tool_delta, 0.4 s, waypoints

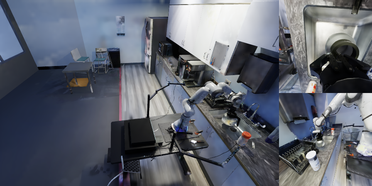R 1197 1195 1271, -9 100 -1, 98 10 19, 14. Camera 1280, 0 56 83, 100 0 0

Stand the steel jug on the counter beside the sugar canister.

R528468408500500491486
